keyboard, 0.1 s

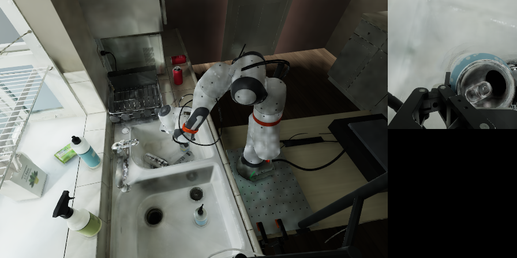R -62 1003 690, 24 96 14, 48 1 -88, 66. Camera 900, 0 78 62, 100 0 0

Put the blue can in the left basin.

> a1 r6 x1
